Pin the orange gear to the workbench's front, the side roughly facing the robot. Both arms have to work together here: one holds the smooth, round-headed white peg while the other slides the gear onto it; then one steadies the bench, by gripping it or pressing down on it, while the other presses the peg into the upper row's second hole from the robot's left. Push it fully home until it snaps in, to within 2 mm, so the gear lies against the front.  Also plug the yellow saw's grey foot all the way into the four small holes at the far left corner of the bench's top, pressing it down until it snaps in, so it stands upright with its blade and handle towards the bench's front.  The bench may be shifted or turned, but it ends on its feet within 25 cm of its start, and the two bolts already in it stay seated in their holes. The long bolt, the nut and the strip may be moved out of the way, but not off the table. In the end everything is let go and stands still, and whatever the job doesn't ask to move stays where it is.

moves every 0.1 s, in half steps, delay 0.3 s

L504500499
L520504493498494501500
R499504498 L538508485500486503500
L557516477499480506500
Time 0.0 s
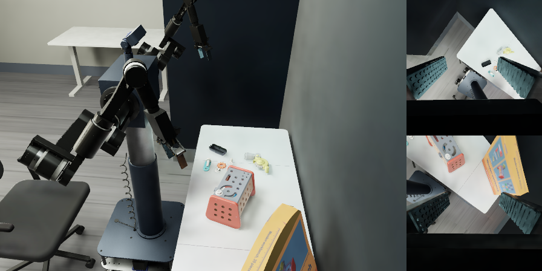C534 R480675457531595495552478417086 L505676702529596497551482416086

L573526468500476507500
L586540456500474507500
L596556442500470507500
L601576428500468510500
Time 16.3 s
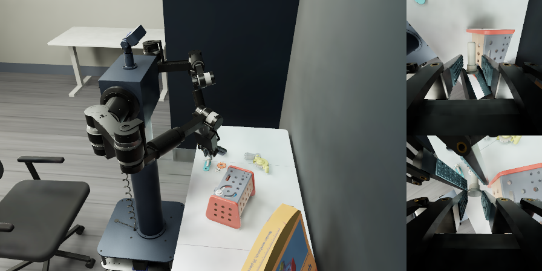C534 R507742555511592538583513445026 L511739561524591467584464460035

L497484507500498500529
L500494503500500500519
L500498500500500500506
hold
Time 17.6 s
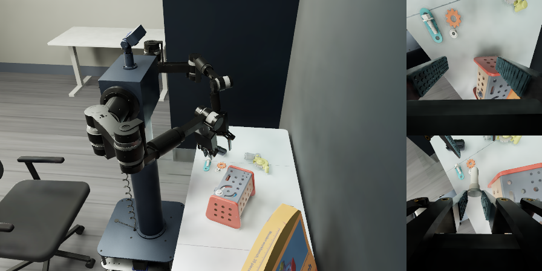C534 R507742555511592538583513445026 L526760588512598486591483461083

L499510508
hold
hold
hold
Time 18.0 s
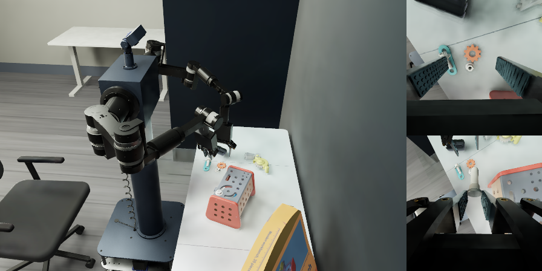C534 R507742555511592538583513445026 L527781608500600500593500463083

L503540498
L503618498
L496634501
L491566501
L496514501
hold
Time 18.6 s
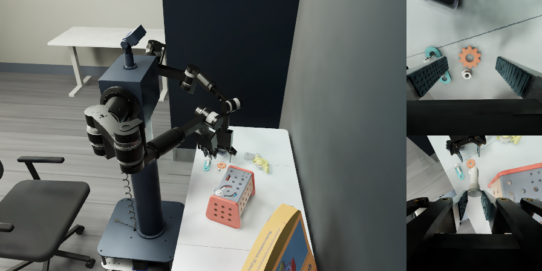C534 R507742555511592538583513445026 L528796608500600500593500463083

hold
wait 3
L499500498502500499460
L500500500502500499460
L499500498500502500467
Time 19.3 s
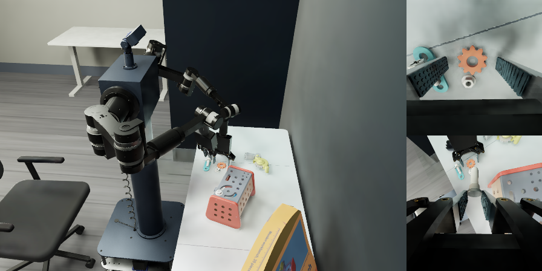C534 R507742555511592538583513445026 L526801608500600500593500463083

L500500500500500500487
L500500500500500500491
L500500500500500500491
L500500500500500500491
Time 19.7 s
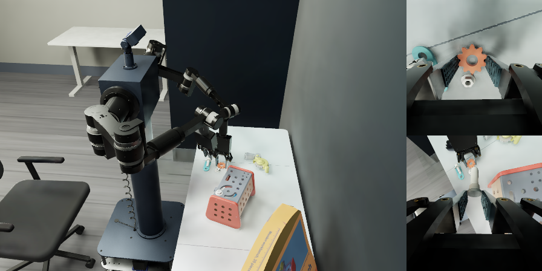C534 R507742555511592538583513445026 L527801608500600500592500462050

L500454500
L500410500
L501396502
L501396502
L502440499
L503486500
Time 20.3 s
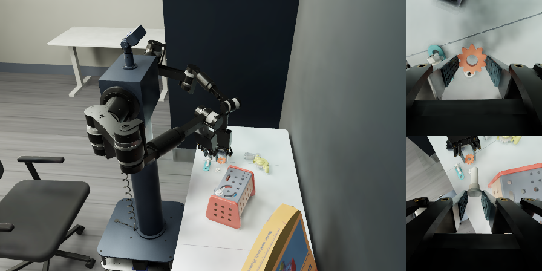C534 R507742555511592538583513445026 L526789608500600500593500462050

hold
hold
R506500501
R523504501501502494490
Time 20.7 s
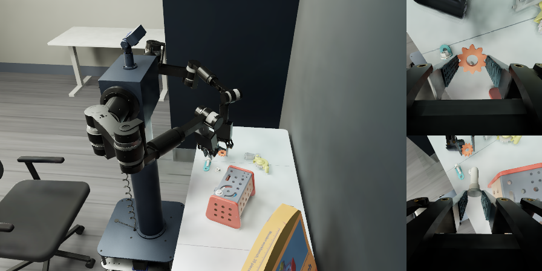C534 R507742555511592538583513445026 L527778608500600500592500462050

R544506503504504488490
R564506504506506481490
R582508501508510477490
R596508498510510473490
R605504496510508469490
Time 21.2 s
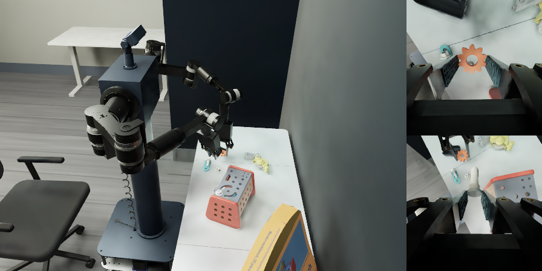C534 R514742555518590540582508444026 L527778608500600500592500462050

R610498493509508464490
R610494489509506461490
R606488486509504461490
R597480488508502460490
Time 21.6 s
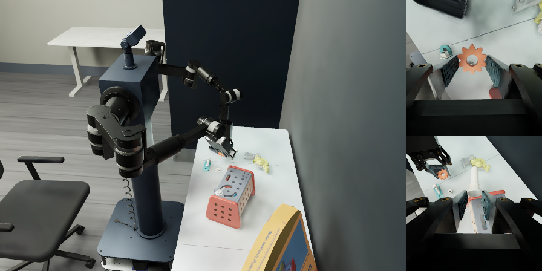C534 R536742555540580544579495438026 L527778608500600500592500462050

R585476489509498457490
R569474490508496455490
R550472494505494459490
R532472500504488460490
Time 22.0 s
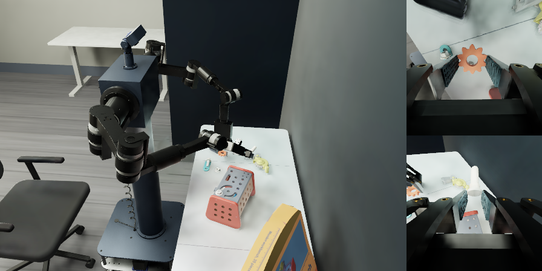C534 R558738553563561549573476436026 L527778608500600500592500462050

R515474504505486462490
R497478510505484465490
R480482514501482467490
R469486515502482472490
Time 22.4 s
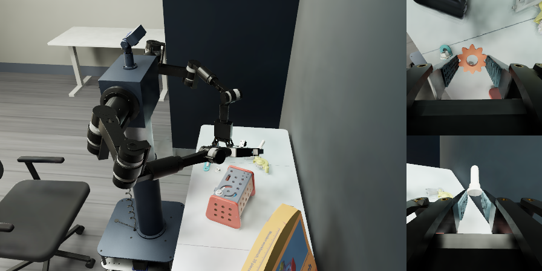C534 R568732553575536556566457439026 L527778608500600500592500462050

R462492515503480476490
R457496516502480479490
R457500516500484483490
R463502514501488487490
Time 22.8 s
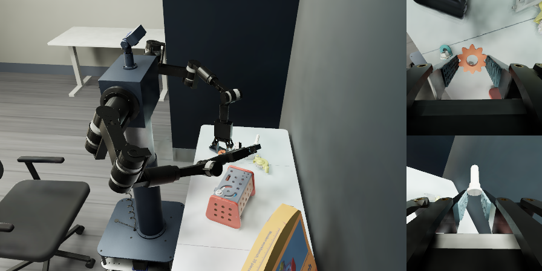C534 R563727556573517567562443446026 L527778608500600500592500462050

R473502510501490492490
R483502504501494494490
R493500500
hold
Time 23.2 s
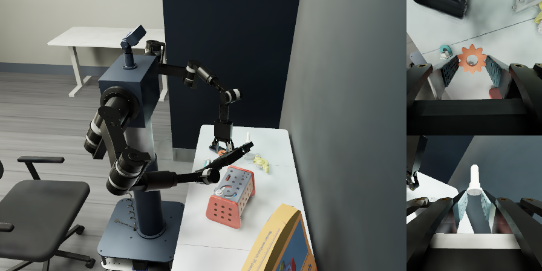C534 R555727559566508575561436453026 L527778608500600500592500462050

hold
hold
hold
L500496497498498501490
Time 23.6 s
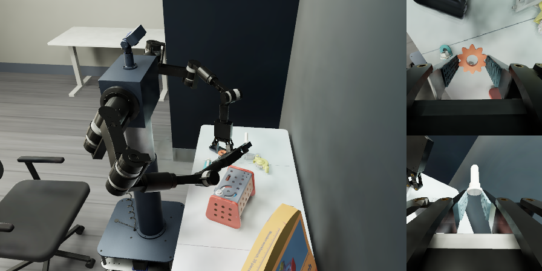C534 R554727559565506576561435454026 L527778608500600500592500462050

L503484490492496506490
L511466480484494509490
L519446472475490510490
L527424461468486513490
L539402455463484514490
L549382451460482509490
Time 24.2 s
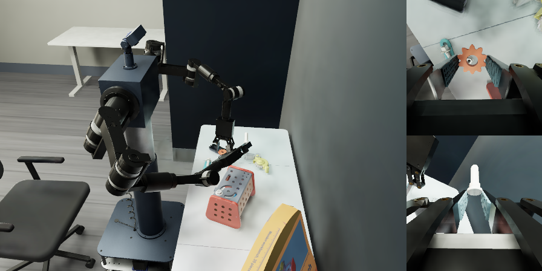C534 R554727559565506576561435454026 L528773605495600491594502465050

L554366452456482507490
L562358459456484504490
L559360466459486505490
L554372476464488501490
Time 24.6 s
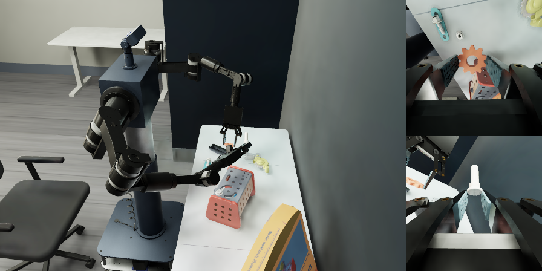C534 R554727559565506576561435454026 L536751595490592462597501476050

L544398486473490500490
L527438493484494499490
L510478497494498499490
hold
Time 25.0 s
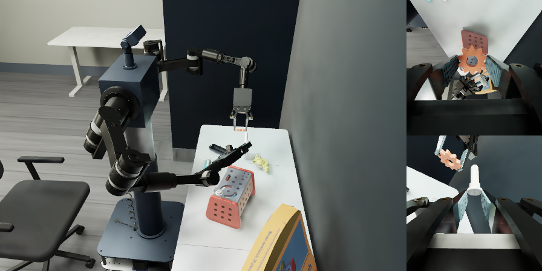C534 R554727559565506576561435454026 L548723588493577437599498486050

hold
hold
hold
L499500481492490513490
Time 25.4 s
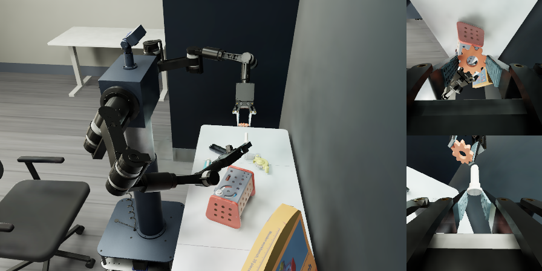C534 R554727559565506576561435454026 L551717587494574433599496488050

L506496442472470540490
L520492425460454558490
L521494446469462549490
L511498480485486520490
L502500496
hold
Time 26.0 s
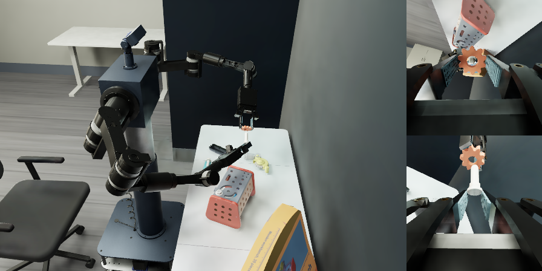C534 R554727559565506576561435454026 L553716576492557418596526509050

hold
hold
hold
L499500498
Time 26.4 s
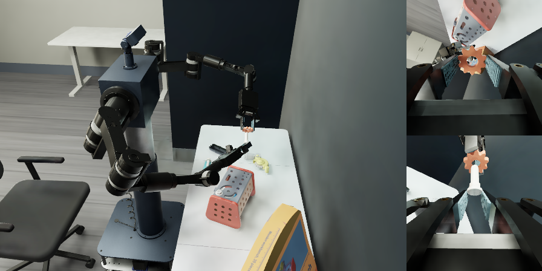C534 R554727559565506576561435454026 L554716575493553416594531511050

L496502498
L496502498
L496500498
L496500498
L496502498
hold
L500502497
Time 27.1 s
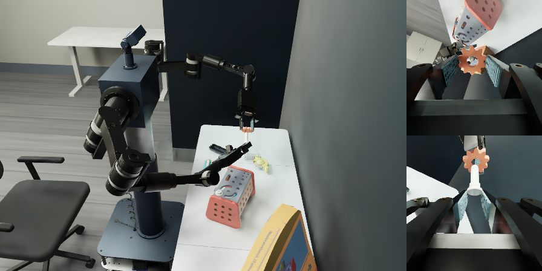C534 R554727559565506576561435454026 L553716574492553416594531511050

L499504496
L499502496
L499502496
L499502496
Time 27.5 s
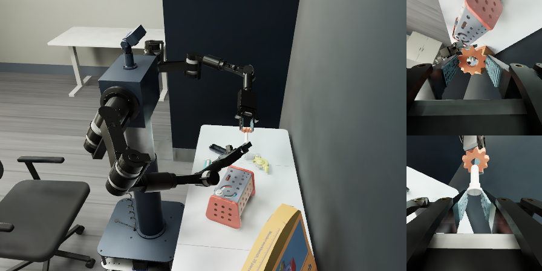C534 R554727559565506576561435454026 L553716574492553415594531511050

hold
hold
hold
hold
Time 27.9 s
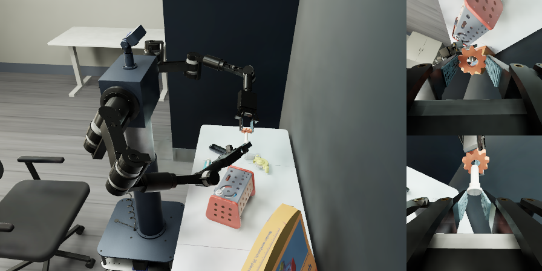C534 R554727559565506576561435454026 L553716573492553415594531511050

L500504500
L499508498
L497510492
L499508488
L498508487
L499508488
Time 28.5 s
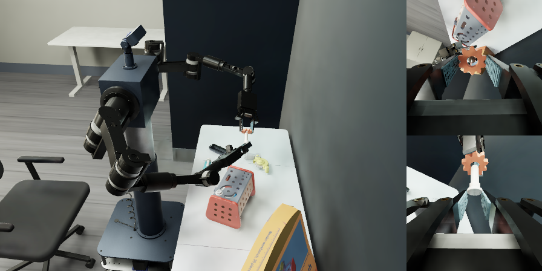C534 R554727559565506576561435454026 L553717573492553416594532511050

L500506490
L499506491
L499506491
L499506491
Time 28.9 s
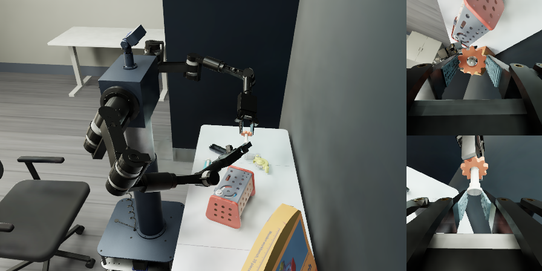C534 R554727559565506576561435454026 L552719570492553416594532511050

L498504494
L498504494
L501504494
L499502496
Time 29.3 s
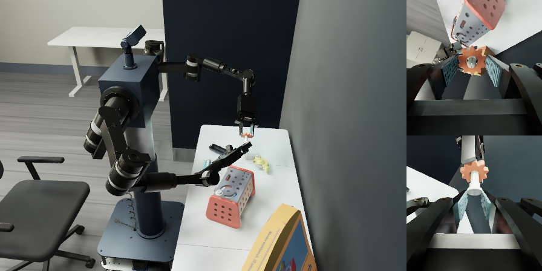C534 R554727559565506576561435454026 L552720568492553416594532511050

L499502496
L499502496
L499502496
L499504496
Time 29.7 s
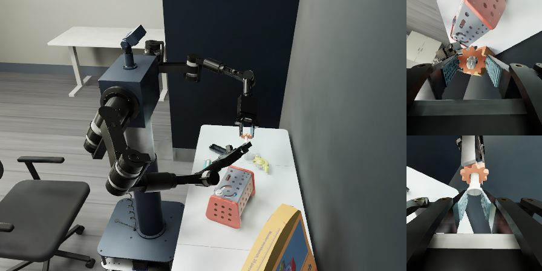C534 R554727559565506576561435454026 L552721567492553416594531511050

L499502496
L499502496
L499502496
L499502496
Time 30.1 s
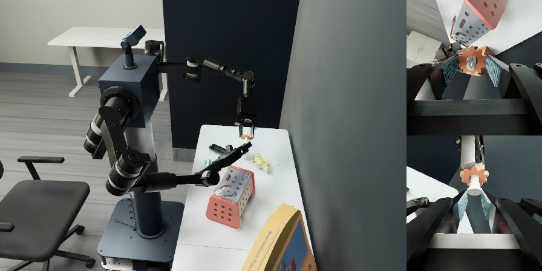C534 R554727559565506576561435454026 L552721566492553416594532511050

L499504496
L499504496
hold
hold
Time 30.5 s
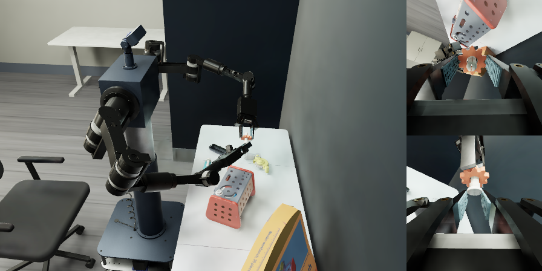C534 R554727559565506576561435454026 L552722566492553416594532511050

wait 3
L500500497
hold
hold
L499502496
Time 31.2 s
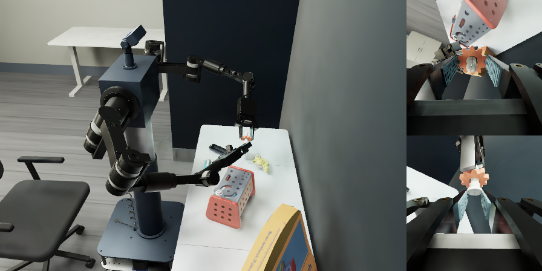C534 R554727559565506576561435454026 L552722565492553416594531511050

L499502496
L499502496
L501502494
L499502496
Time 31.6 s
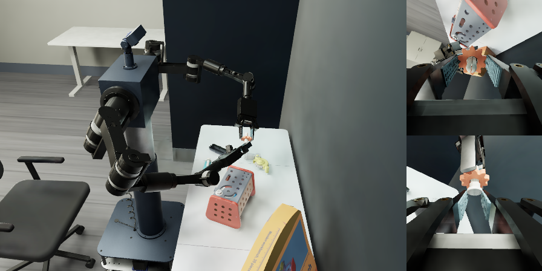C534 R554727559565506576561435454026 L552722564492553416594531511050

L499502496
L499502496
L498504494
L501502494
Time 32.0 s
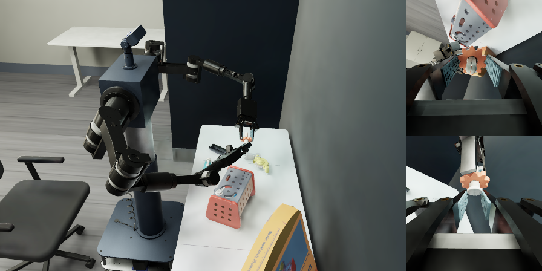C534 R554727559565506576561435454026 L552723564492553416594531511050

L501502494
L499502496
L499502496
L500502497
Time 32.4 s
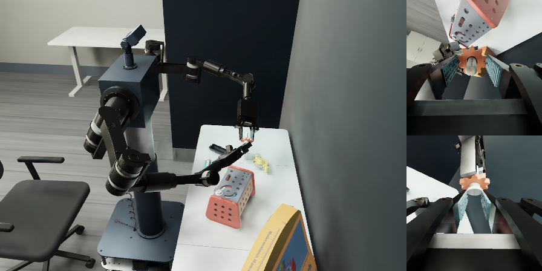C534 R554727559565506576561435454026 L552723563492553416594531511050

hold
hold
hold
hold
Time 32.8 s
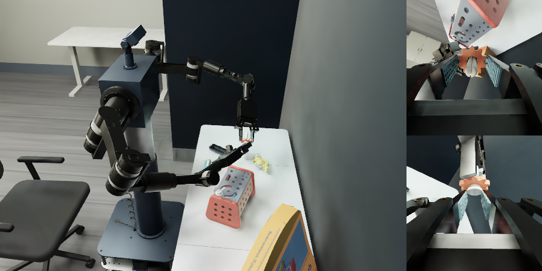C534 R554727559565506576561435454026 L552724562492553416594531511050

L500500500500500500519
L500500500500500500519
L500500500500500500516
L500500500500500500505
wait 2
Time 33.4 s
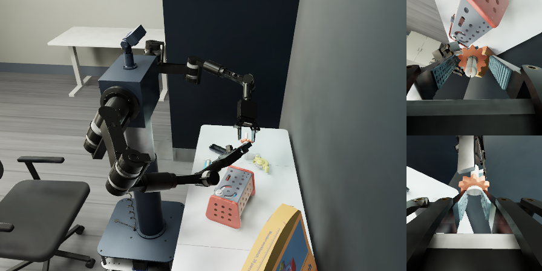C534 R554727559565506576561435454026 L552724562492553416594531511065

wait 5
R500504503500500503490
R494512509503500508490
R485524520505498514490
R478536531507498520490
R472544537507498524490
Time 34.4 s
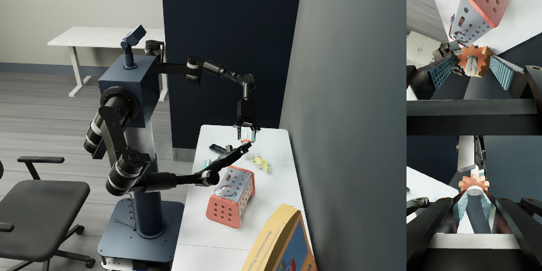C534 R553728559565507576561436453026 L552724562492553416594531511067

R464552543509498530490
R457560550512498534490
R451562555511500536490
R444564557512502541490
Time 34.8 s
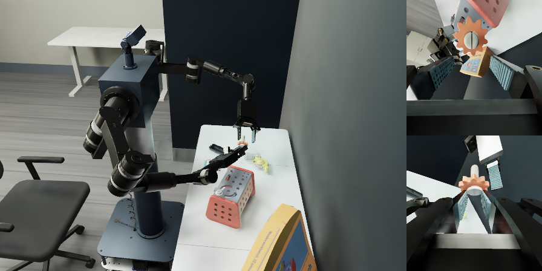C534 R549736565562514577572450451026 L552724562492553416594531511067

R440566560514502544490
R437566560514504544490
R432562560513504542490
R428558561512506545490
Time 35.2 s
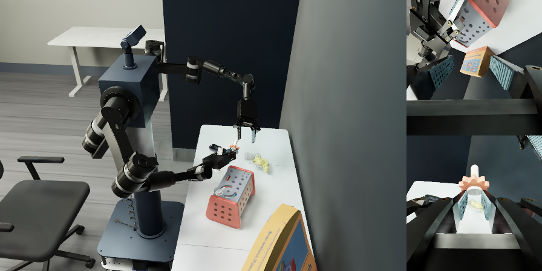C534 R538750577557524578582479447026 L552724562492553416594531511067

R428554558512508545490
R430548557514510544490
R431542554514510544490
R431536551513512542490
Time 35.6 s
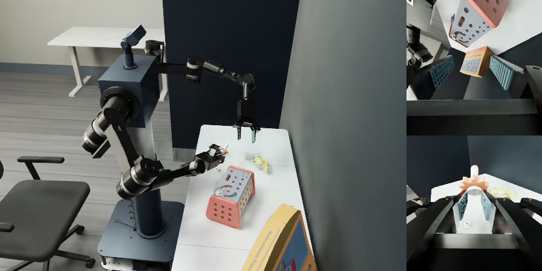C534 R524763589551535579581513442026 L552724562492553416594531511067

R436530548511514539490
R439524546511514536490
R446518541509514530490
R449516536509514530490
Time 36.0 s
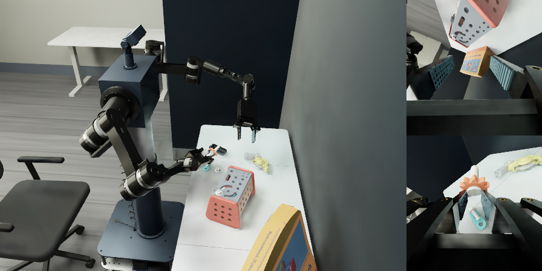C534 R509773600545543579565545439026 L552724562492553416594531511067

R457510533509512526490
R462508527507512524490
R467504523507510520490
R474502519506508515490
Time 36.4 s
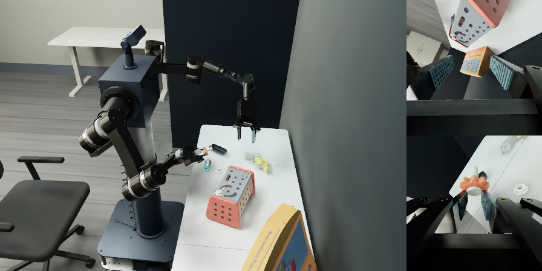C534 R498777609542548577545563437026 L552724562492553416594531511067

R482500513503504510490
R490500507502502506490
R498500504
hold
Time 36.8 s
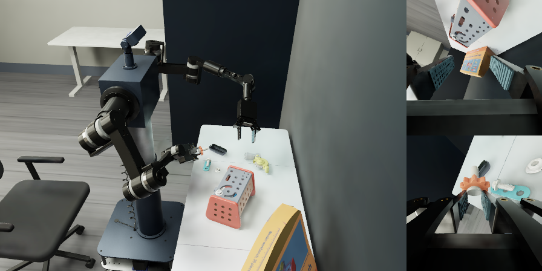C534 R492778613541550576531571437026 L552724562492553416594531511067

hold
hold
hold
R503502498497502500490
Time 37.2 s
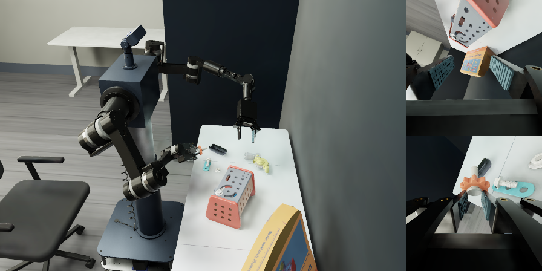C534 R491777614540550577529572437026 L552724562492553416594531511067

R511504492496504501490
R523508484492508503490
R531512475487514506490
R538512468486516508490
R541512461483518507490
R544512452480522509490
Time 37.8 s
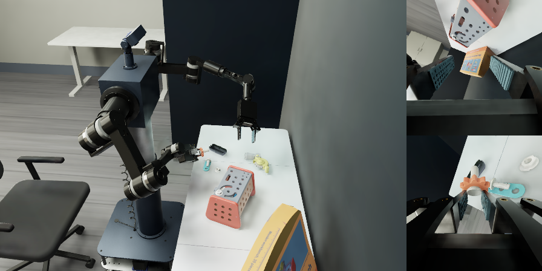C534 R494780611543555572524570432026 L552724562492553416594531511067

R543508443478524511490
R539504433475524510490
R531500426473526510490
R522494423473526510490
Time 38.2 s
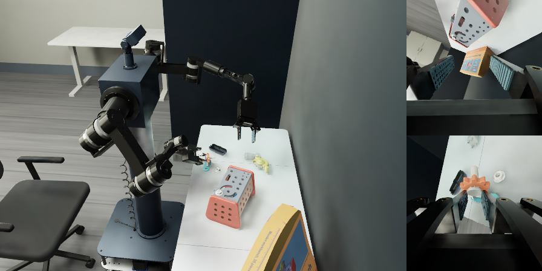C534 R503783601549567556508561421026 L552724562492553416594531511067

R514488419474526509490
R508484414473526507490
R500478414471522508490
R495474417473522507490
